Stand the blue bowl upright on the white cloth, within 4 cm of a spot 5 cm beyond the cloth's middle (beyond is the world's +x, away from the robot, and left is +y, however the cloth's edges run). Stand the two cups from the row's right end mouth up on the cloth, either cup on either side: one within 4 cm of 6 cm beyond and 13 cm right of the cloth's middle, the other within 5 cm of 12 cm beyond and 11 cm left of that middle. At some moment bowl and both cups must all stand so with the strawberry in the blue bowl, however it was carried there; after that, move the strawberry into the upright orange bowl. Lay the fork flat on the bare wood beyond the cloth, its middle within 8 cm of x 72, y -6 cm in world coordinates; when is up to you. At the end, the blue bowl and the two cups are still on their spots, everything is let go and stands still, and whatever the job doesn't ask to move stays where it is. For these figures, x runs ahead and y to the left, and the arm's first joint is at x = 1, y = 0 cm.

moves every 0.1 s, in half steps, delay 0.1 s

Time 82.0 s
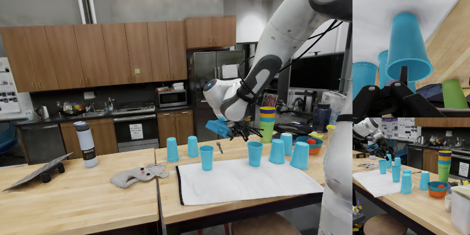C514 R575584450548582530458492590070e591468340

R564504502502494516500
R568504501502494516492
R570502501502492516492
R581504504502492518493
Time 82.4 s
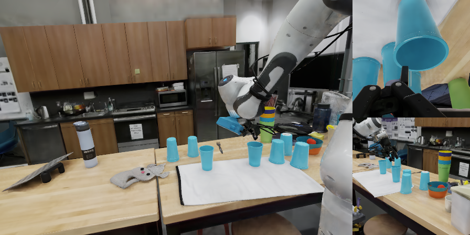C514 R586584451543586529457490590065e596468337

R562504502502494516500
R566504501502494516500
R566504501502494516500
R577504502502494518500
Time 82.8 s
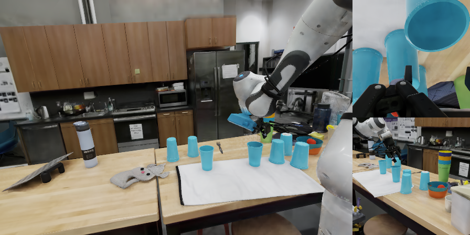C514 R597583452538588529457489589062e600468334

R558506500502496516500
R560504500502496518492
R562504502500496518492
R575504502500496520493
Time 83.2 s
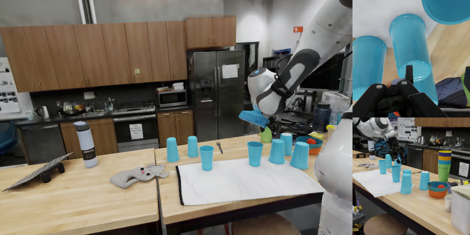C514 R610583452532590529456487589057e603468332

R559502504502496516500
R565498509504496516500
R570496513504496516500
R582496518502496516500
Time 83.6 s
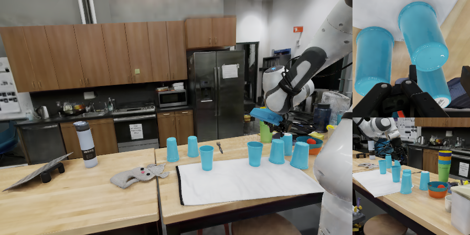C514 R620583452524593528456485589053e606468331

R566496517503498512500
R568496519503498510492
R571500523503498512492
R583500526501498512494
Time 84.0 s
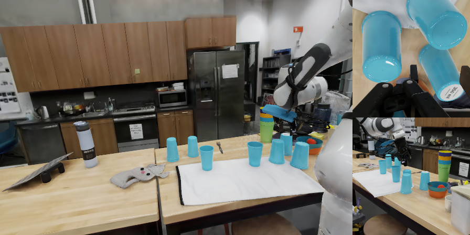C514 R630583452518595527456483588051e608469331

R569500525503498508500
R577504526503500506500
R581508528501500506500
R595512529501500506500
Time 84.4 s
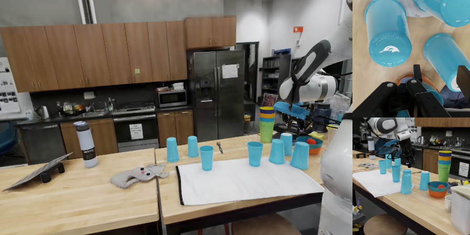C514 R640583452509596527456480588045e610470333

R581506526
R571504525500500496492
R563500522500500496492
R579502522498500498493e539516528
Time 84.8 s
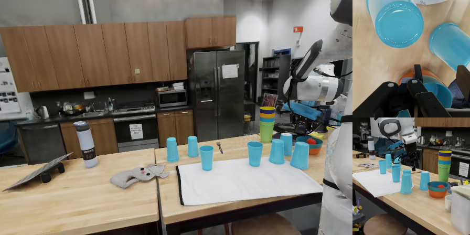C514 R650587454501596527457476587040e609470341

R597502520498500500500e591528507
R580500516
R580514516501504512500
R585520522502504516500
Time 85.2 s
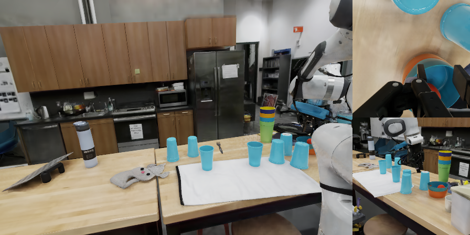C514 R661587455503597524455479587037e614472344

R589520527502502516500
R575516529501504514500
R571514529501502512493
R565512528501502510493
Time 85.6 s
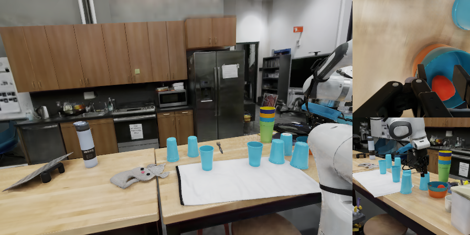C514 R670590455496597524457477587037e626477343

R563508528501502506494
R559504526500500504500
R555502525
R550500521500500502500
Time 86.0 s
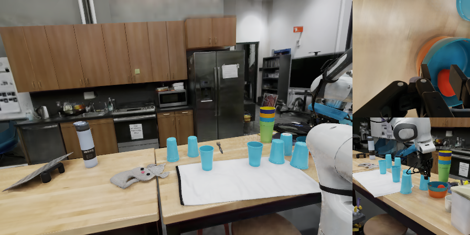C514 R676593456490597523458475587029e635482343

R542498520
R542498518
R542498518
R544500516
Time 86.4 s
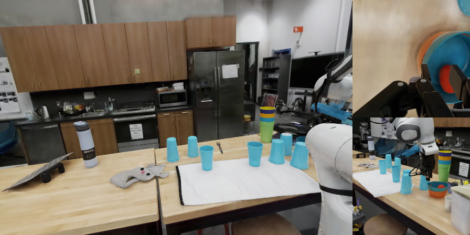C514 R679594457487596523458473587029e639485344

R546500515500502498500
R540498514
R536496514
R532494515
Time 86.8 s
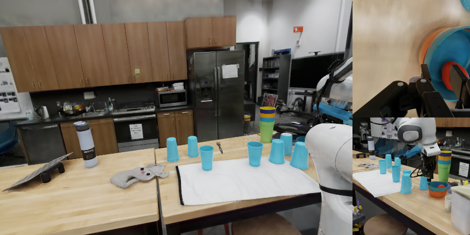C514 R681594457486596523459473587029e640486344

R529494513499502494500
R529494513499502492500
R523494512499502494500
R515496509
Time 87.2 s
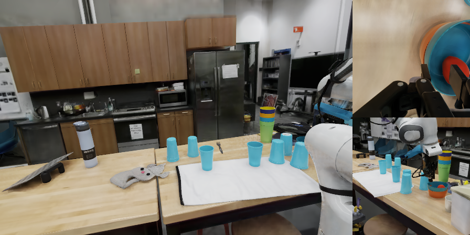C514 R683594458487596523458474587029e641487344

R509498505
hold
hold
hold
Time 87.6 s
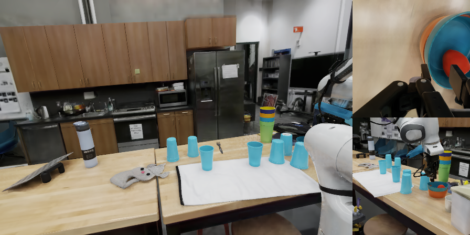C514 R685594459489597523458474587029e642488345

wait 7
R498508498
R496518498
R494540499
R494560501
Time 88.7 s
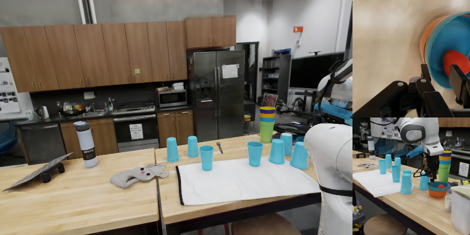C514 R685595459489597523459475587029e642488345

R492572505
R493574511
R493562513
R495548513506502499500
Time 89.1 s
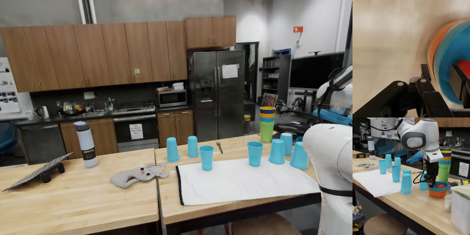C514 R684602458488597521458476588029e645491347

R499530510506502497500
R501516508506502497500
R503508506506502497471
R505502506506502497471
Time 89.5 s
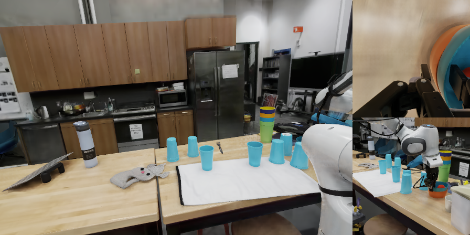C514 R683609459487597521459476588028e647494349

R505502506506502497474
R505502506506502497484
R502502504506502497494
R500504502
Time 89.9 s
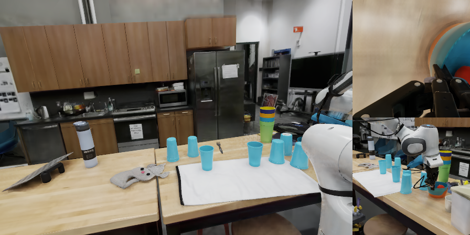C514 R684608460488597522459475588003e647494349

hold
R498502498
R498502496
R497502494
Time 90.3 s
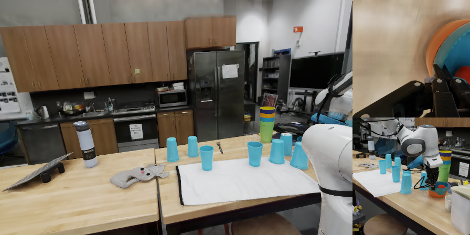C514 R684608461489596524459474587003e647494349

R499502494
R499502494
R499496494
R499490494
R499464494
R499438494
R497408494
R495386494
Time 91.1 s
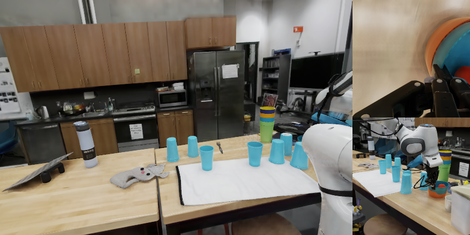C514 R684606461489596525459473587003e646493348

R493392493
R491408493494496501498
R491436495496496502498
R492458497496494504498e491490491
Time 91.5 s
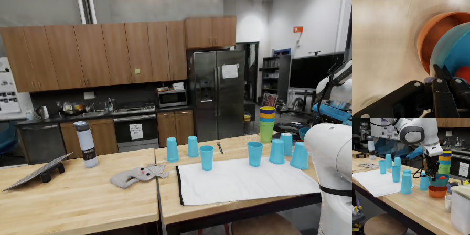C514 R685594460491597525460474588003e642488345

R492472499499496506498
R494478501499496506498
R494480501499496506498
R492480503499496506498
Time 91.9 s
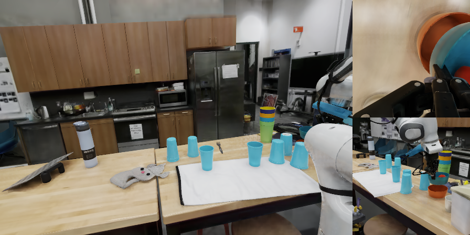C514 R684592459491597524460475588003e641486345

R494480505500496504498
R499484506
R501490506
R502496504
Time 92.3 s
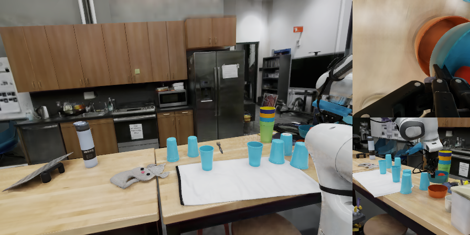C514 R683590460490597523459474588003e641486344

hold
hold
R500504502
R500504502
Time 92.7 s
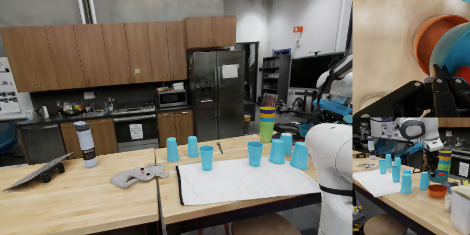C514 R684590460489597523459474587003e641486344

R500504502
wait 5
R494490501
R488482497
R469452493
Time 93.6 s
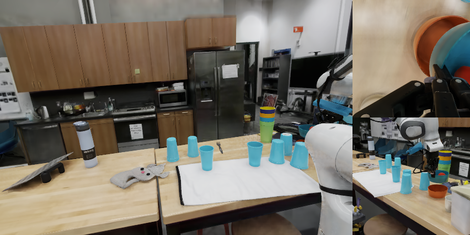C514 R683590460489596524459474587003e641486344

R454426483
R432408467
R417406450493500495498
R405436439491500493498
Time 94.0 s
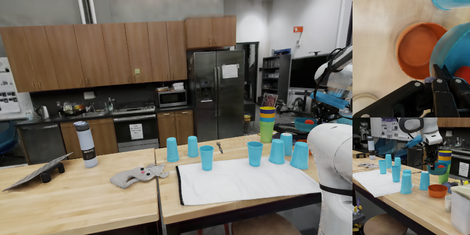C514 R678581463485595528459469586003e638484342

R403470431487502491498
R410500429485504489498
R414524426485504489498e390454481
R418540428485504489498e432472463
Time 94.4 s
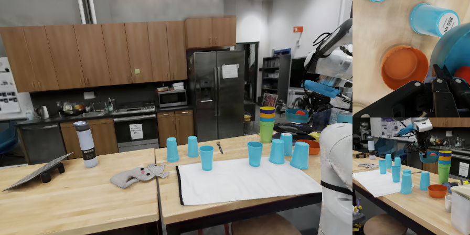C514 R661566459484594529458467584003e621473337

R419548434487506493498
R443546450491508495498
R439538454496508496498
R427534455498506498498
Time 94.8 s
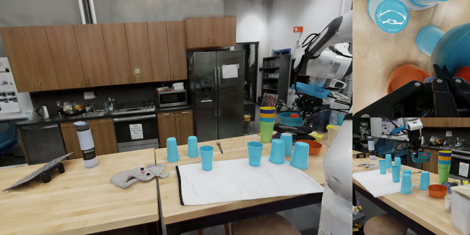C514 R650567453488596524456473586003e613470332

R411532451498506500498
R427530457
R425532455
R421532454
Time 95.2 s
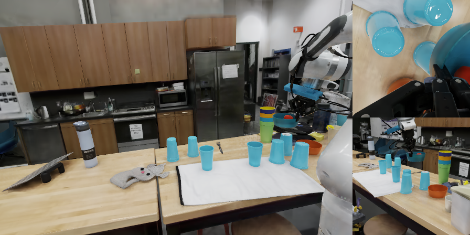C514 R641567451488596524456473586003e614470326

R408534449498506500498
R427536455
R425536453
R423538452498506498498
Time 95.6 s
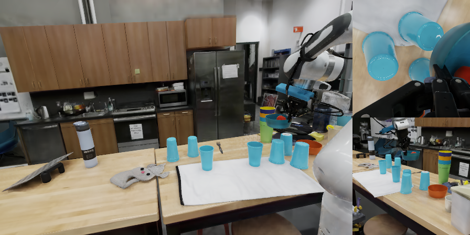C514 R630567448487596524457473586003e615471319

R410538449498506498498
R429538455498506498498
R427540453496506498498
R425540449496506498498
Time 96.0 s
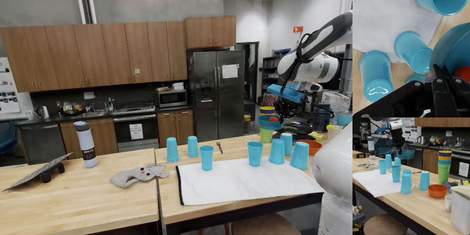C514 R617566444487596525457472586003e615472314

R414540446496506498498
R433540453496506496498e485502471
R433540453498506496498e483502472
R429542451498506496498
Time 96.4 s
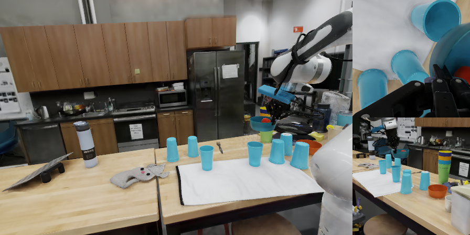C514 R606566441487596525457472586003e614473310

R416544448496506498498
R435544454496506498498
R435544454496506498498
R431544453496508498498
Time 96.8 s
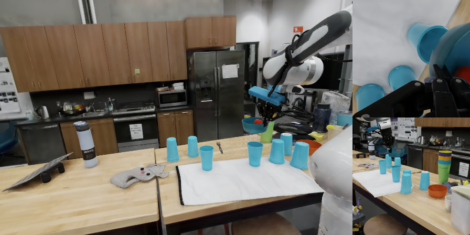C514 R595566438488596525456472585003e613473307

R417544450496508500498
R433544455496506500498
R429546455496506500498
R425548453496506500498
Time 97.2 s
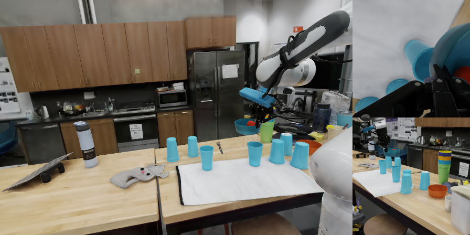C514 R584566434488596525456472585003e612473305

R417550452496506500498
R417572452494506503498
R423594454494506503498
R446594459494508503498
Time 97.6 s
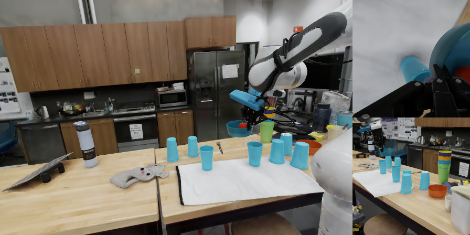C514 R573567431489596526456471585003e612473304

R466614465492508501498
R481626472492508501498
R487638475492506499498
R491648475492506499498
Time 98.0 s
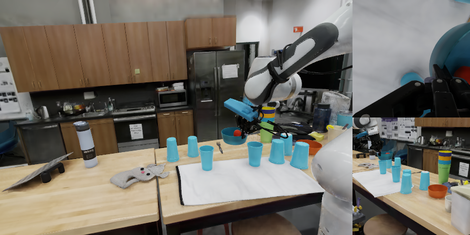C514 R567575429488595527456470585003e610472307

R495652474490506499498
R499648474490508499498
R501624474490508499498
R503612474490508499498
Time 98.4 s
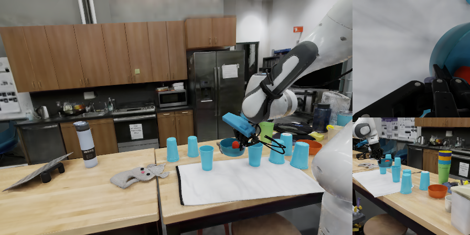C514 R565591429488596527456470585003e605469319

R505600473492508501498
R505594471492506501498
R507588467492506501498
R509580467492504499498
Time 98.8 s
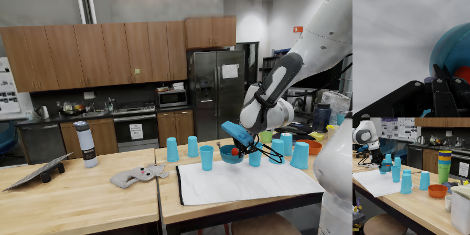C514 R564600430488596527457471585003e600467328

R511572467492504499498
R513562467492504499498
R513558467494504499498
R513558467494502499498
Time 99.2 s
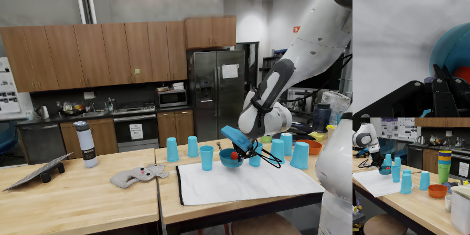C514 R564604430488596526458471586003e597467334

R515560466494502499498
R514560464492502499498
R514556464492504499498
R514550464494504499498
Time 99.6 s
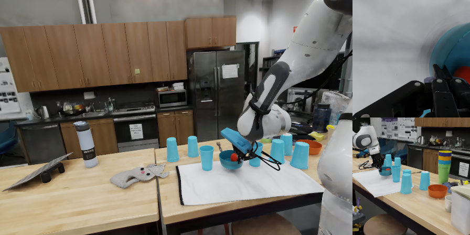C514 R564607430488596526458471586003e596468337

R517544466494502499498
R517540466494502499498
R518538464494502499498
R516538464494504497498
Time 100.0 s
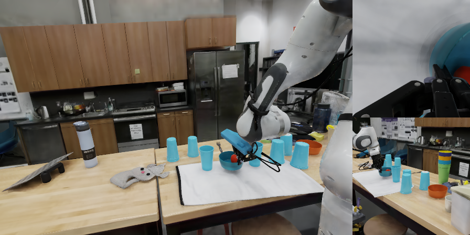C514 R564608430487596526458471586003e595468338

R515534468496502496498
R510524477
R507512489
R504502498
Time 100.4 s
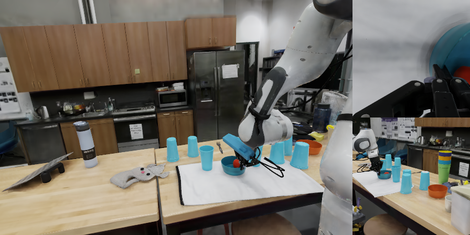C514 R565613426489596524458474587003e594468340

R502496502
R500496502
R498496500
R496496500
